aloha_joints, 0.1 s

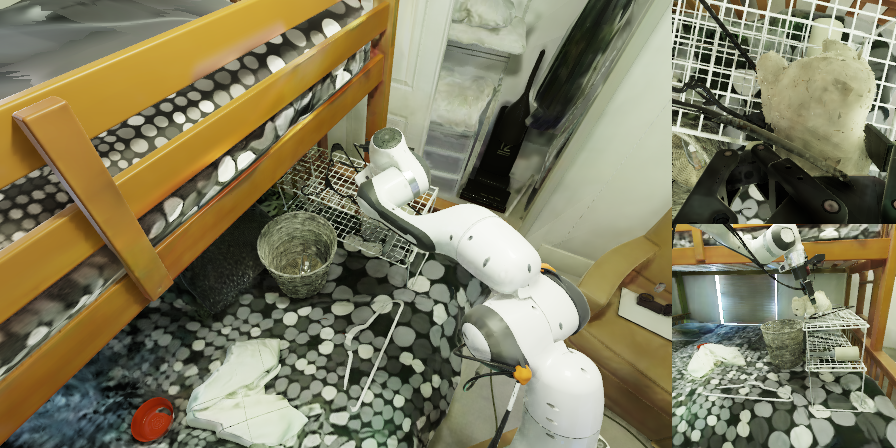R joints 9 23 -2 -77 -16 117 -134, 760 36 435, 32 -22 -92, -56 -83 0, 76. Camera 21 418 1213, 65 -19 -74, -28 -96 0
[0.149, 0.409, -0.034, -1.348, -0.275, 2.049, -2.340, 0.86]

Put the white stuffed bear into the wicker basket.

[0.185, 0.246, -0.013, -1.611, -0.299, 2.218, -2.231, 0.40]
